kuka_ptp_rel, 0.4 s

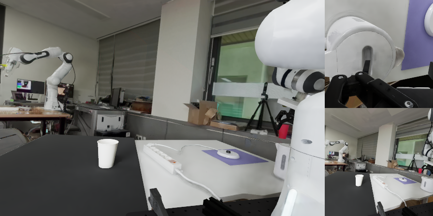R joints -41 25 -12 -116 42 145 -4, 425 -481 206, 35 3 -94, 93 14 35, 88. Camera -168 338 311, 96 -27 -4, -27 -96 10

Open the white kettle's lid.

PTP_REL {A1 0.03, A2 0.19, A3 -0.11, A4 0.18, A5 0.06, A6 -0.36, A7 0.37}
